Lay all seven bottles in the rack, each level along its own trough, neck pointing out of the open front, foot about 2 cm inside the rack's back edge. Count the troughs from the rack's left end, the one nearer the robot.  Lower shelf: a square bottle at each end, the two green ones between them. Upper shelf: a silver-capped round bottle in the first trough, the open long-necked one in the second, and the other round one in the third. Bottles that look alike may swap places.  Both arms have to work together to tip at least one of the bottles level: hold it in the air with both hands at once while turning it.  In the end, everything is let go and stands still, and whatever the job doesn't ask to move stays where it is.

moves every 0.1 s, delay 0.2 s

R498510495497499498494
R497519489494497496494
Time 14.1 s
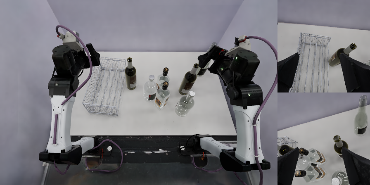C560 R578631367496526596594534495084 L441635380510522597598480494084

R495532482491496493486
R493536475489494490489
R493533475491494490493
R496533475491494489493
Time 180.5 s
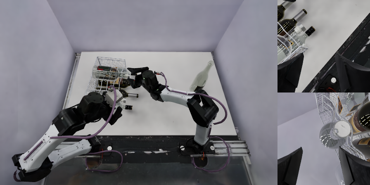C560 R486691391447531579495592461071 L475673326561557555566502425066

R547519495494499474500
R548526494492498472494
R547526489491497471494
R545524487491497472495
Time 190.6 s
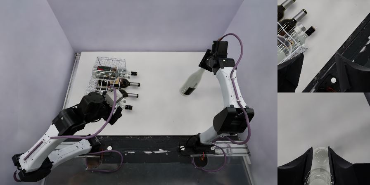C560 R597679396519569570590516460030 L475673326561557555566502425066

R478424501525499511490
R478427500524499510490
R467433496523498516490
R472451497517498514490
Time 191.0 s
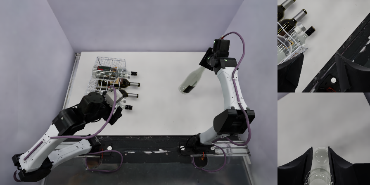C560 R595672396518565574589521460030 L475673326561557555566502425066

R465466496514498519490
R458473495512497523490
R464475495511498520490
R458471494513497523490
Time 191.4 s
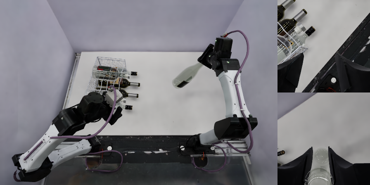C560 R588664395510559580586535463030 L475673326561557555566502425066

R455467495515497526490
R465469498515498522490
R459465499516497525490
R455459500517497528490
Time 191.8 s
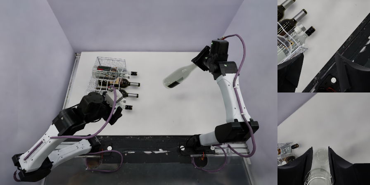C560 R578663391500559581580548465030 L475673326561557555566502425066

R463460504517498524490
R457457501517497528490
R453456498517496531490
R462458500516497527490
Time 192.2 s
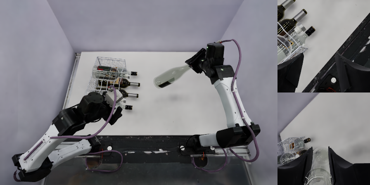C560 R568663389491556582572560466030 L475673326561557555566502425066

R456455497517496530490
R452451497517496533490
R460452499517497529490
R456448498517497532490
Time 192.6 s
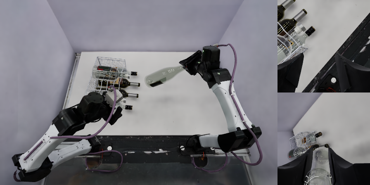C560 R559662386482553583563571468030 L475673326561557555566502425066

R454444499518498535490
R450443500519500539490
R447441500520500542490
R448440503520502544490
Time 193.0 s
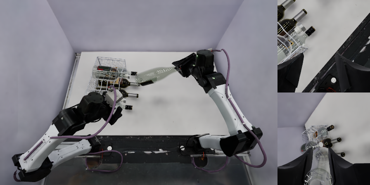C560 R548661384472547584551581471030 L475673326561557555566502425066

R451438507520504546490
R467435509520505540490
R466437511520505540490
R464441513519504541490
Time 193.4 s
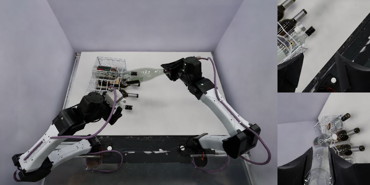C560 R533664382463539584533590472030 L475673326561557555566502425066

R463447512517503540490
R457451509516502542490
R455449506517502545490
R467441505518503542490
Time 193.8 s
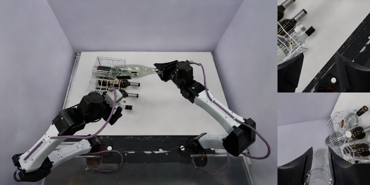C560 R523664383460530586517595475030 L475673326561557555566502425066

R468438505518503544490
R469435503519504546490
R478430504519505544490
R482431502518504542490
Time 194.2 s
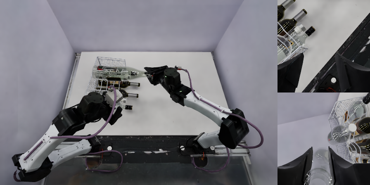C560 R510671383456525586506597474030 L475673326561557555566502425066

R483439500516503539490
R479445501516503539490
R475453501515503538490
R473461500513501535490
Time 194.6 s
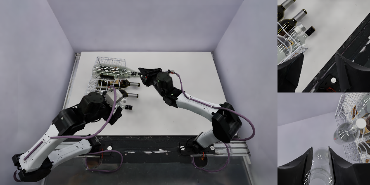C560 R502674384455518588495597477030 L475673326561557555566502425066

R474464500513501532490
R483454501513501531490
R488453502514502532490
R491452503514502532490
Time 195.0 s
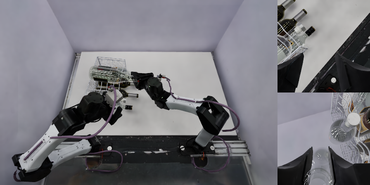C560 R491685384454518587492597476030 L475673326561557555566502425066

R494452503515503533490
R496456502514502532490
R499459500512502531490
R500461500512502530490
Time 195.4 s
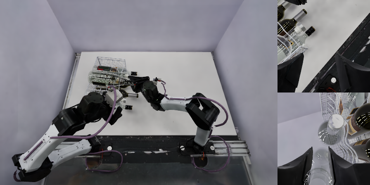C560 R487695385454519587494597475030 L475673326561557555566502425066

R502464502510502525490
R503468503508502520490
R504470503507502516490
R504472504506502513490
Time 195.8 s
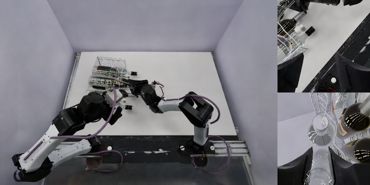C560 R486703384454520586495596474030 L475673326561557555566502425066

R503476505506502511490
R503484504504502507490
R504495503503501503490
R504506502501501498490
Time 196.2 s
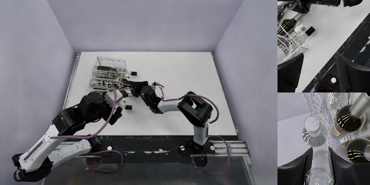C560 R486706383454523586497596473030 L475673326561557555566502425066

R505505502501501498540
R504505501501501498540
R504504502501501499538
R504507501
R505510501499501496500
R505512501499501496500
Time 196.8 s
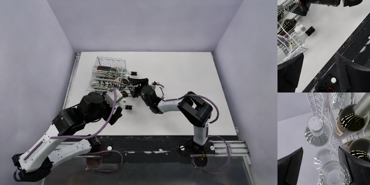C560 R486704383453520586495597474069 L475673326561557555566502425066

R505512501499501496500
R508509493499501496500
R510506486499500496500
R515503478499500496500
R518495474500501497500
R517489471
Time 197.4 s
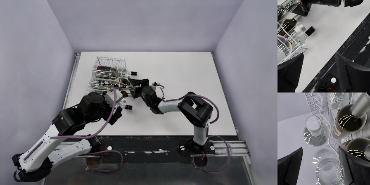C560 R487705383454521586496596474069 L475673326561557555566502425066

R514491472
R513497475499501497500
R511502483499501497500
R510503485498502497500
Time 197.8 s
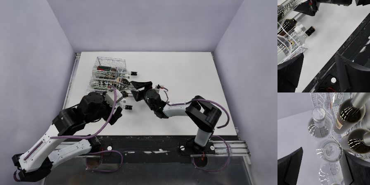C560 R491701375453520586496597475070 L475673326561557555566502425066

R510504487498502497500
R509504486498501497500
R509504487498501497500
R509508487498501496500
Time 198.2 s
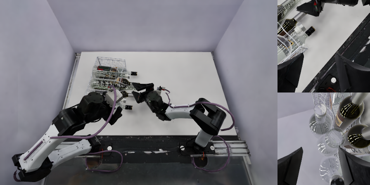C560 R493699371454520586496597476070 L475673326561557555566502425066

R509511487497501495500
R508513487497501495500
R507513489497501496500
R506513492497501496500
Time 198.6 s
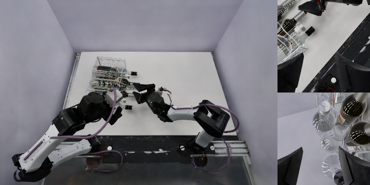C560 R495696369454518587495597477070 L475673326561557555566502425066

R505514494497501496500
R504513494497501496500
R504513494497500496500
R504513494497500496500
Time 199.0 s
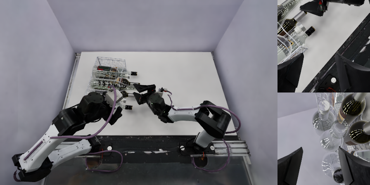C560 R495697368454519587495597477070 L475673326561557555566502425066

R504511495497500496500
R502507497498500497500
R501503499
hold
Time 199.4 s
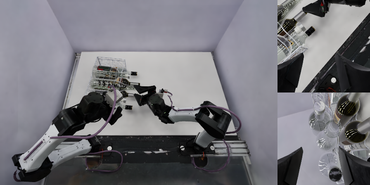C560 R496699367455522586498597475070 L475673326561557555566502425066

hold
hold
hold
hold
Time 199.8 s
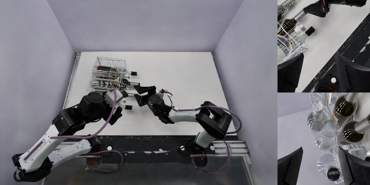C560 R496700366455523586499596474070 L475673326561557555566502425066

R509499498500500497500
R518499495499500493500
R532497494498500487500
R541496496498499482500
R538502498498499481500
R539509498497498478495
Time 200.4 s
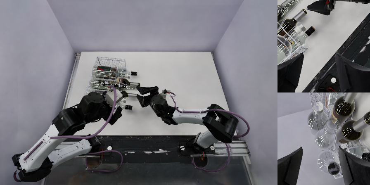C560 R501697364456525586502596473070 L475673326561557555566502425066

R539517496495497475495
R542518495494496474500
R546513495494496474500
R545511493494496474500
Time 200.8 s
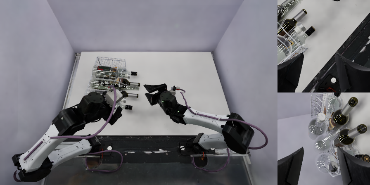C560 R514693364462531587515595473066 L475673326561557555566502425066

R544511492494495474500
R543507492494495475500
R543501492495495476500
R543496492495495477500
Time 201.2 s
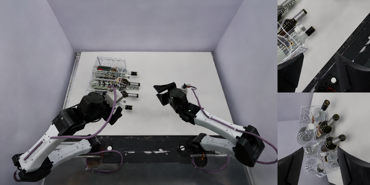C560 R529694363470541586534589469065 L475673326561557555566502425066

R529497493496495482500
R530498492496495482500
R532499491495495482500
R540495491495495480500
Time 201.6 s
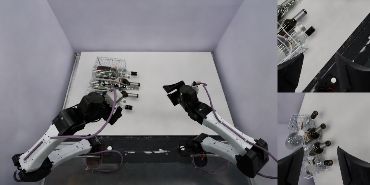C560 R542692361478548585548581467065 L475673326561557555566502425066

R532492494497496484500
R530491491497495484500
R531494489496495483500
R539492488495496481500
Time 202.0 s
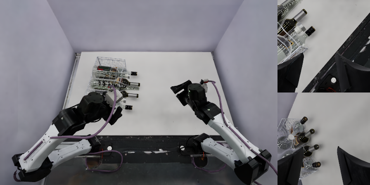C560 R554690359486553583559572464065 L475673326561557555566502425066

R532491492497496485500
R530490490496495484500
R531492487495495483500
R538490486495496481500
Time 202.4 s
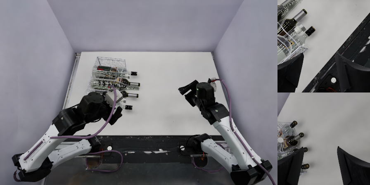C560 R565688356494557582569562462065 L475673326561557555566502425066

R530490490497496485500
R529489488496495485500
R530490487495495484500
R536486485495496482500
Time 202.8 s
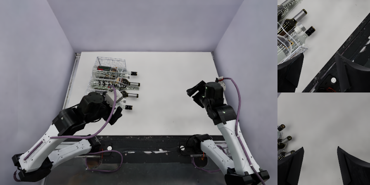C560 R576686352504559580576550459065 L475673326561557555566502425066

R540484484495496480500
R539484482495495479500
R537484483494495480500
R534485484494495480500
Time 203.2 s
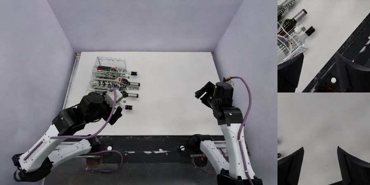C560 R588683348515561578582536456065 L475673326561557555566502425066

R530485486494494482500
R525486488495494484500
R521488491496494487500
R513489495497494490500
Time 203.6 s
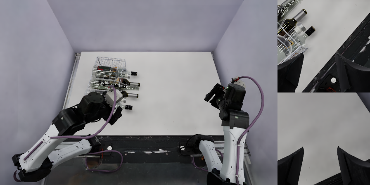C560 R599679342527560575586519453065 L475673326561557555566502425066

R510489497498494492500
R508488499499495493500
R509488499499496493500
R509488500499497494500
